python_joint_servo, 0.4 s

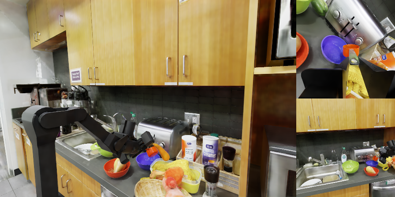R joints 4 92 43 21 -4 -46, 444 44 153, 87 13 -47, 43 -66 61, 15. Camera -81 -402 491, 79 61 -12, 61 -79 -2
arm.servo_j([0.072, 1.599, 0.748, 0.361, -0.071, -0.803])
arm.gripper.move(0.015)

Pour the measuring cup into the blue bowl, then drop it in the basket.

arm.servo_j([0.077, 1.609, 0.749, 0.369, -0.067, -0.846])
arm.gripper.move(0.000)
